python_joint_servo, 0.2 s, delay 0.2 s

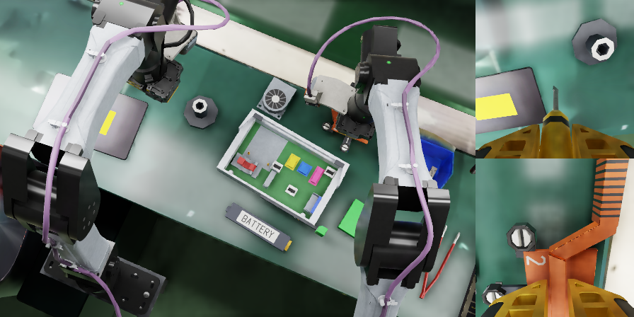R joints 18 136 113 -66 -4 -71, 432 -73 33, -2 8 -100, 100 0 -2, 10. L joints 5 102 87 -76 0 13, 323 257 145, 0 0 -100, -14 -99 0, 19. Camera 57 -7 1064, 22 9 -97, 39 -92 0
right.servo_j([0.320, 2.367, 1.968, -1.160, -0.078, -1.246])
right.gripper.move(0.010)
left.servo_j([0.081, 1.773, 1.517, -1.318, 0.004, 0.226])
left.gripper.move(0.019)

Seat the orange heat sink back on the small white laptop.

right.servo_j([0.320, 2.352, 1.973, -1.168, -0.079, -1.247])
right.gripper.move(0.003)
left.gripper.move(0.005)
